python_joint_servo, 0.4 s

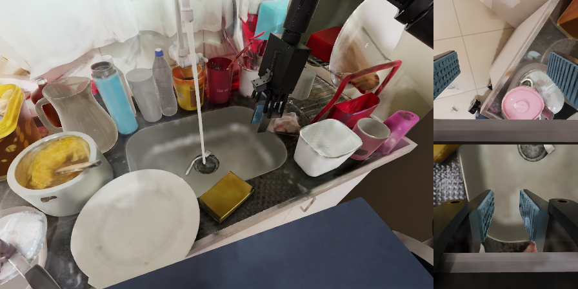R joints 24 46 -79 113 106 -49, 450 -271 209, -4 15 -99, 100 -1 -5, 28. L joints -56 1 -106 78 -127 119, 351 500 303, 30 1 -95, 62 -76 19, 84. Torso joints 54. Base. Head -19 47. Camera 102 -22 573, 63 -24 -74, -32 -95 3
right.servo_j([0.417, 0.800, -1.380, 1.971, 1.849, -0.855])
right.gripper.move(0.028)
left.servo_j([-0.980, 0.012, -1.854, 1.357, -2.216, 2.072])
left.gripper.move(0.084)
torso.move(0.054)
base.move(0.000, 0.000, 0.000)
head.move(-0.329, 0.821)

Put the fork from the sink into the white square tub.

right.servo_j([0.223, 0.914, -1.256, 1.982, 1.627, -1.023])
right.gripper.move(0.030)
head.move(-0.328, 0.819)
